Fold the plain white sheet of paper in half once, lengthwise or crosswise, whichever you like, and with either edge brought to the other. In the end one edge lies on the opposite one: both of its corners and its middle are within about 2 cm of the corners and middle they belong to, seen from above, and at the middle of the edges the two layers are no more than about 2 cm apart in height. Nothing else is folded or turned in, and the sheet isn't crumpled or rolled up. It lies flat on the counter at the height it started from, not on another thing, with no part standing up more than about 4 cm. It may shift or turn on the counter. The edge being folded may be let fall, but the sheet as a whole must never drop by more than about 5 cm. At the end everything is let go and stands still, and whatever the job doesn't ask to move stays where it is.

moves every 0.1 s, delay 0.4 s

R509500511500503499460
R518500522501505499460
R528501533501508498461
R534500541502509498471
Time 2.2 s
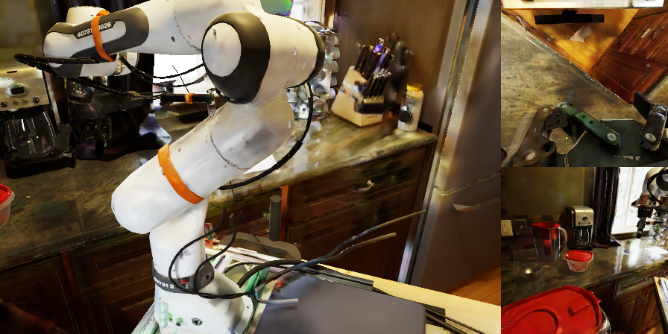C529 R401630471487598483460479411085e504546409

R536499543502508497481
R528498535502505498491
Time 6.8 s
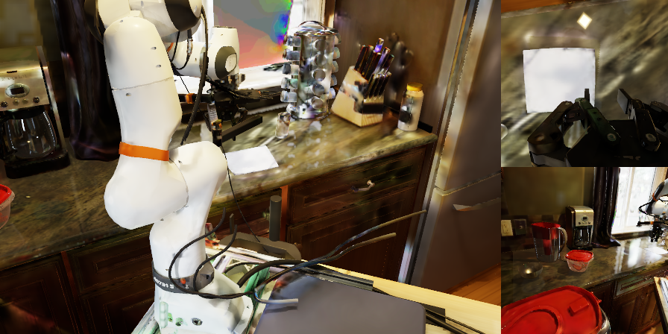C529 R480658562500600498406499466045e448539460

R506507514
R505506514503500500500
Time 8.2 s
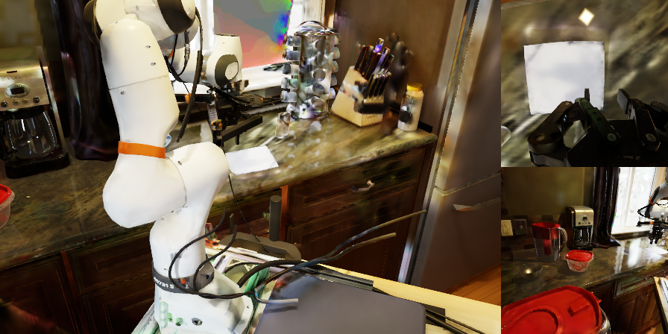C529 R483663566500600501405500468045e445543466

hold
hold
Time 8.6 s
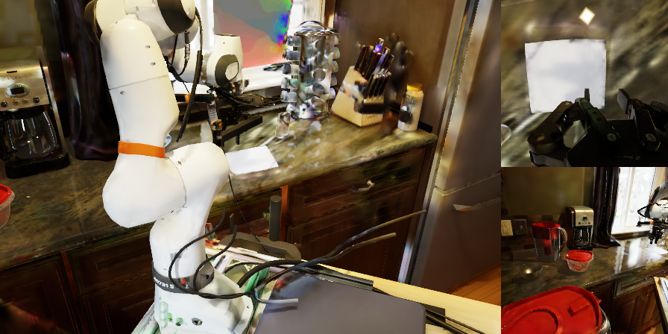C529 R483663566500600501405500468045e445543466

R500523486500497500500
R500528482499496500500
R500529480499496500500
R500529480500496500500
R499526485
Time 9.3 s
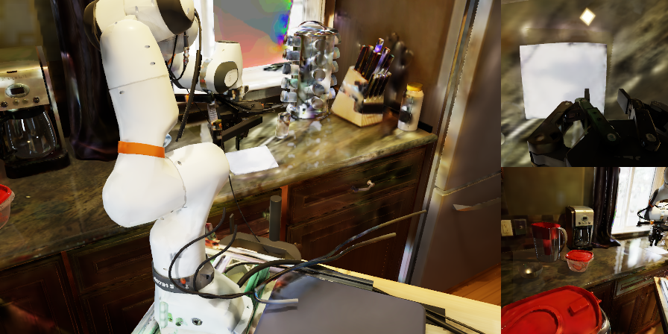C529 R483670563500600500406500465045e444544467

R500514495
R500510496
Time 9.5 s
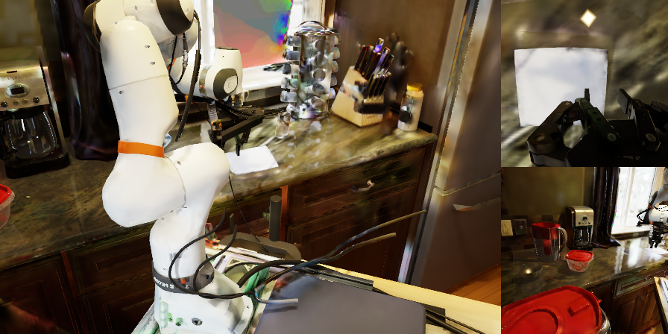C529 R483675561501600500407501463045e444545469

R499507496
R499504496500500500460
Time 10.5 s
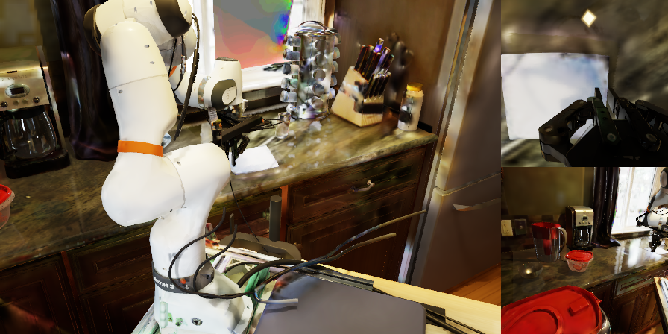C529 R483679560501600500407501463009e443547471

R499500497
R499499498
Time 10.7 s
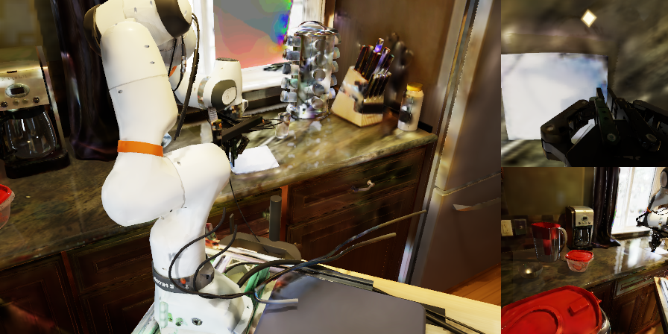C529 R483680560501600500407501463009e443547471

R499499498
R499499498
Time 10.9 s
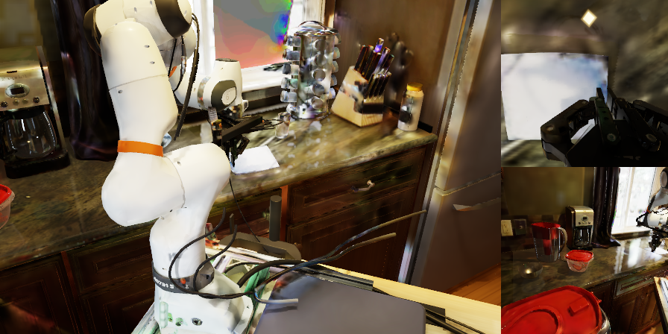C529 R483680560501600500407501463009e443546471

R499493498499500505492
R500486499497500509492
R502478500494500514492
R504470504492500518492
R507465509492499520492
R510465513492499521492
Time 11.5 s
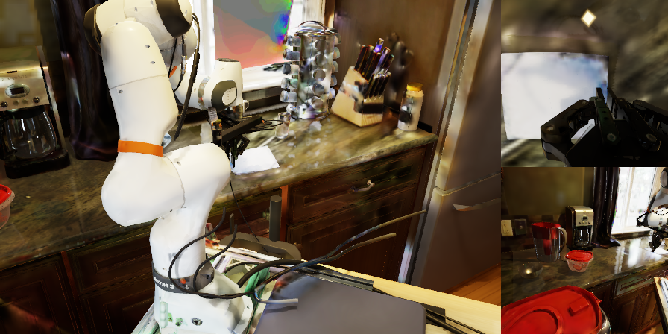C529 R483680559499600500407499463009e444546471

R512468514491499520492
R515473515490499520492
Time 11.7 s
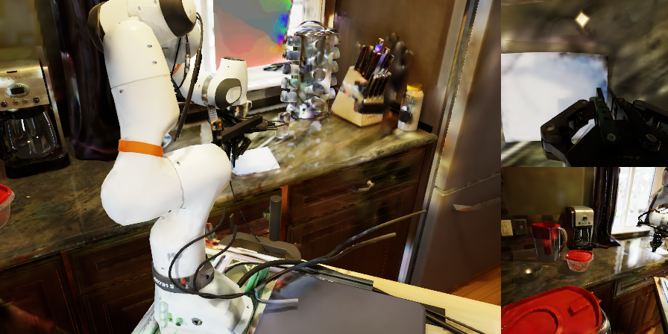C529 R484676558488599495408487464009e448545471

R517480517490498519492
R520486518489498518492
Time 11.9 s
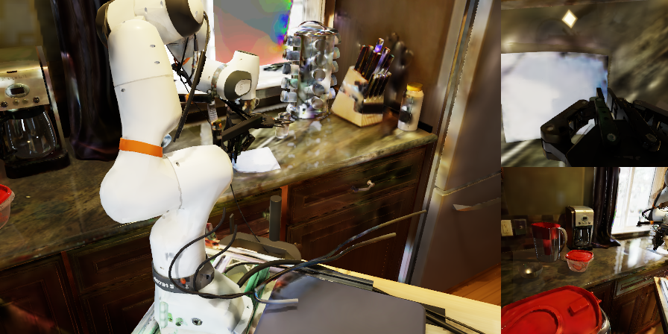C529 R485672558480598493409479464009e451545471

R517494517490498514492
R514500515491497510492
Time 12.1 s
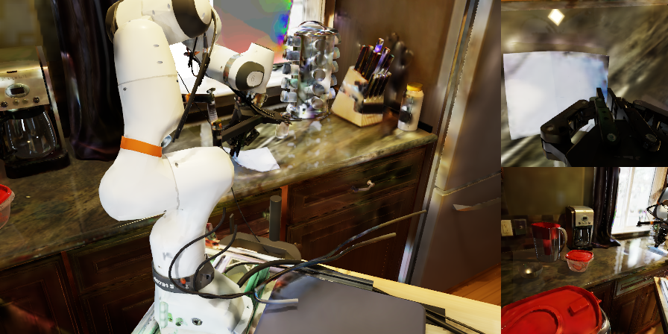C529 R487665559466594489413465466009e456547474

R510503513492497508492
R507502512492497507492
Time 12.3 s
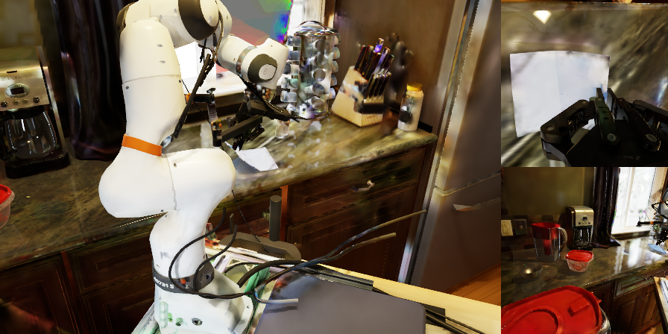C529 R489662560459590487416457467009e458549477

R506501510493498506492
R505501508494498503492
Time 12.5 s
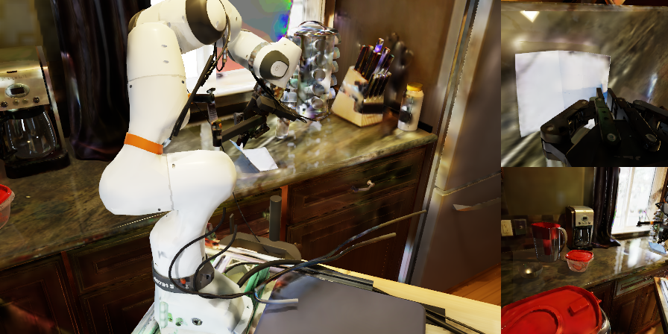C529 R492661561453587485419451468009e462553481

R504501506495498501492
R501501505496498500492
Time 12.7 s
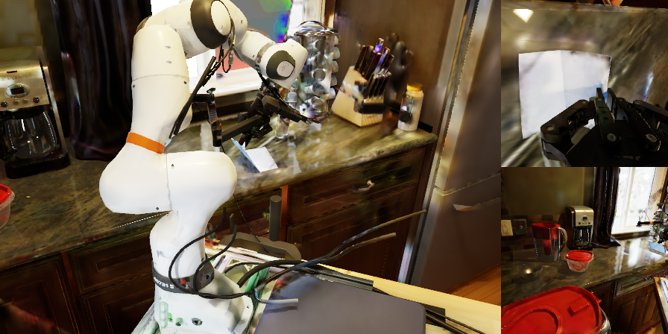C529 R493661563449584482422446468009e464556485

R500501504496498500492
R500501503496499500492
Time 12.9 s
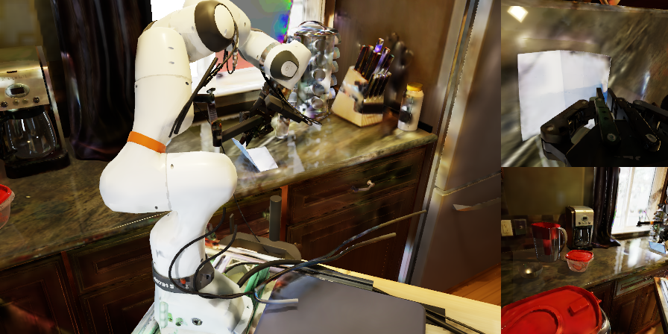C529 R494661563448583481423444469009e465558486

R500501502496499500492
R501502503497499500492
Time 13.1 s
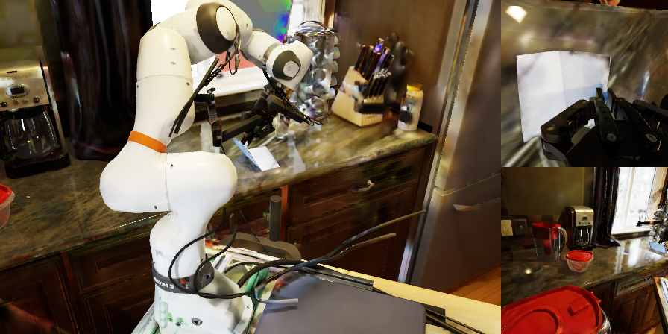C529 R494661564448583481423444469009e466558486

R502501503
R502500502
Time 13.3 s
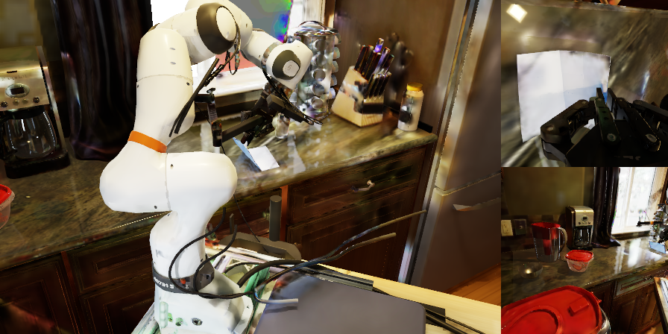C529 R494661564447583480424444469009e466559487

R501499502
R500498501
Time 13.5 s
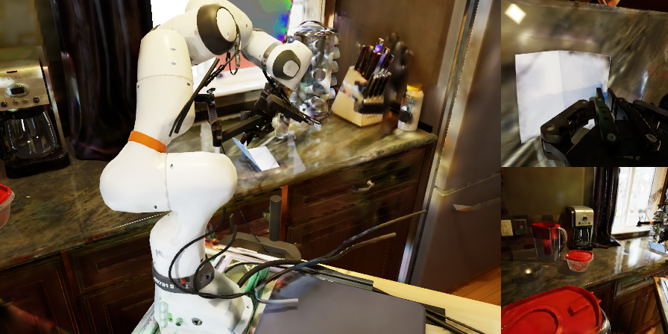C529 R494661564447582478424443469009e466560488

R500498500
R499498499
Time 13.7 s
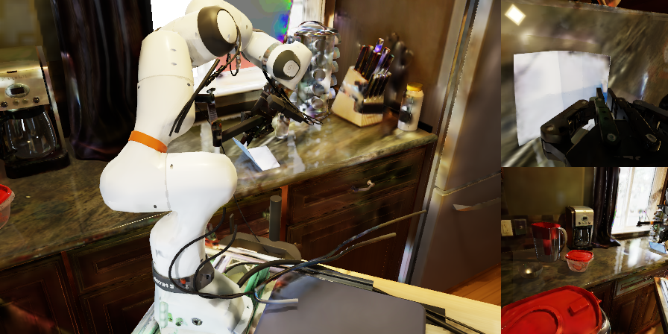C529 R494662564448582477424443468009e466561489

R499498499
R499499499
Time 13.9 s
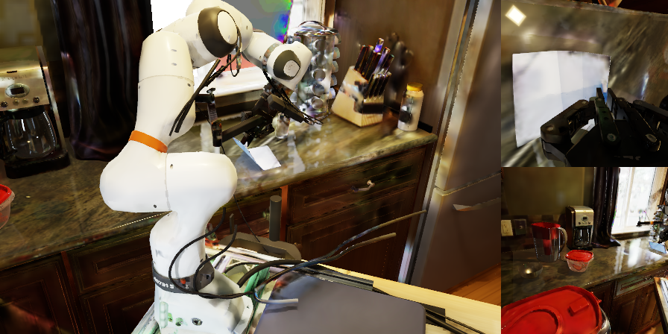C529 R494662565448582477424443469009e466562489

R499499499
R499499499
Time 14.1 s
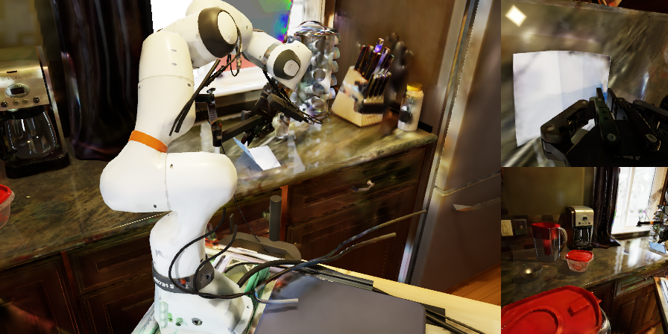C529 R494662565448582477424443469009e466562489

R499499499
R498499499
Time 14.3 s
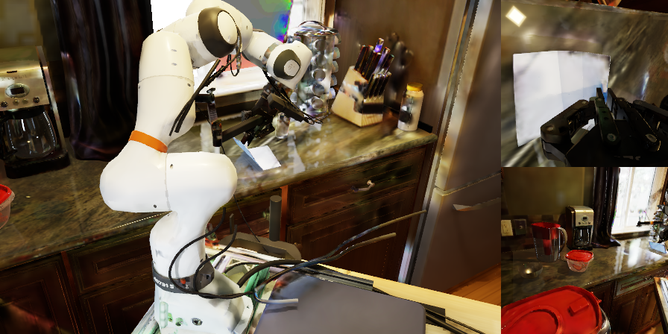C529 R494661565448582477424443469009e466561489

R498499499
R498499499
R498499498
R499499498
R499499498
R499499498
R499500498
R499500498
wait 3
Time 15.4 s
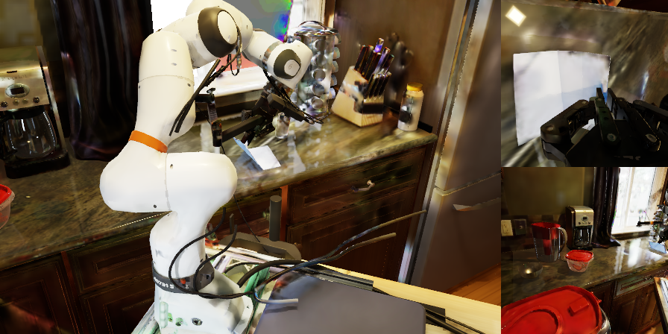C529 R494661565448582477424443470009e466561489

hold
hold
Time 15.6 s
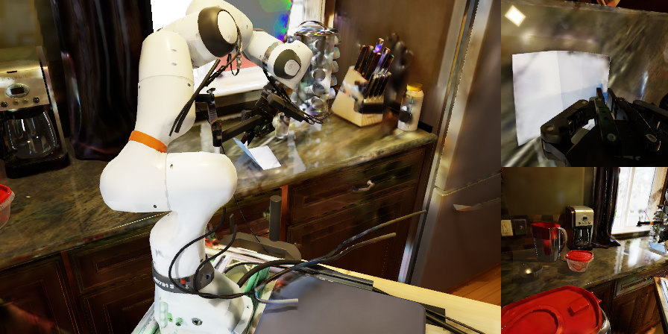C529 R494661564447582477424443470009e466561489

hold
hold
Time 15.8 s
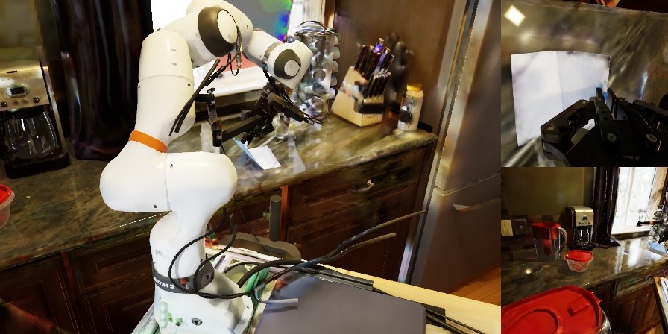C529 R494661564447582477424443470009e466561489

R506500503
R510500504
R513499506
R516499508
R519499510
R521499511
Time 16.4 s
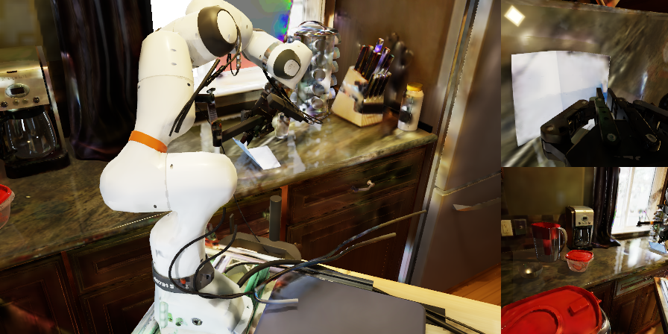C529 R494661564447582477424443470009e466561489

R522501512
R521503512
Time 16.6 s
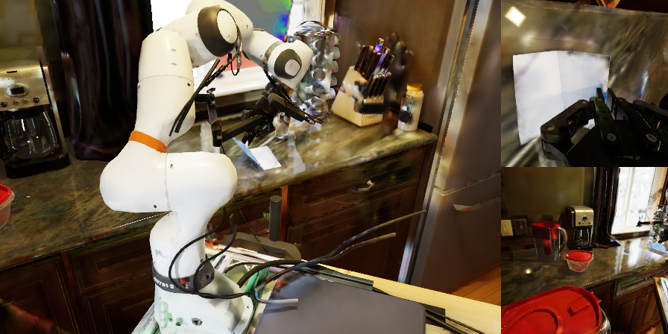C529 R495660564448582478423443470009e466561489

R521506513498498501492
R521508513498497501492
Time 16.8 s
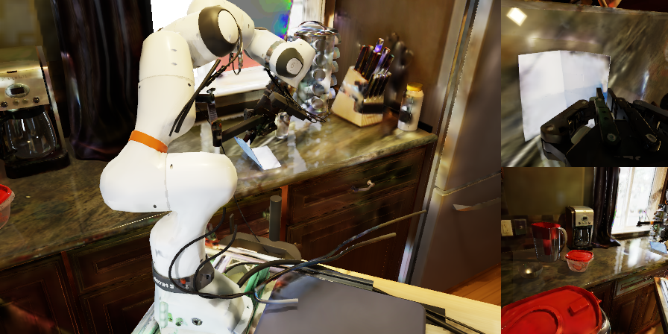C529 R498659565448583479423444470009e467561489

R521510514499497501492
R521511515499497501492
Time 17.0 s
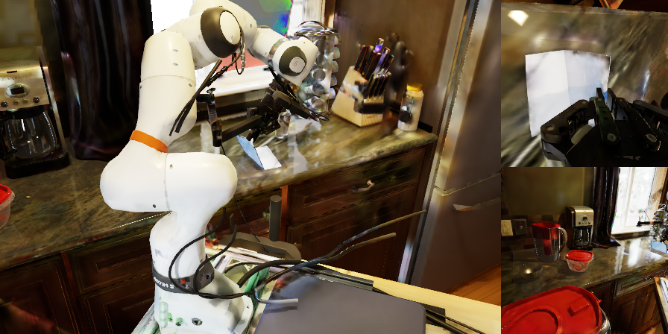C529 R501659566448583479423444470009e469563490

R523514515499497502492
R524515516500497502492
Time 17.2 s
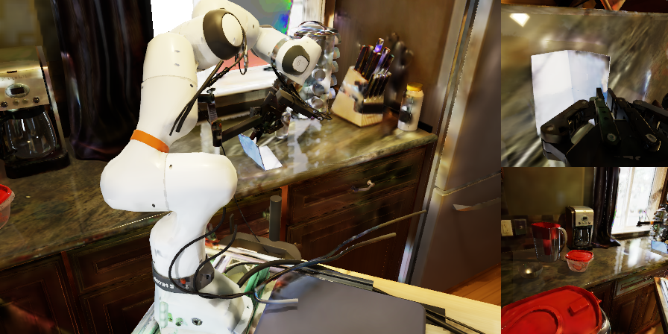C529 R503659567448583479423444470009e470564490

R527519517500497502492
R529522517500497503492
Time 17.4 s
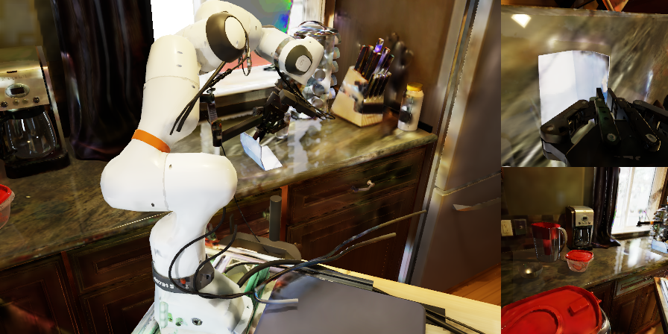C529 R506660568449583478422445470009e472567492

R529525517500497503492
R529528517500497503492
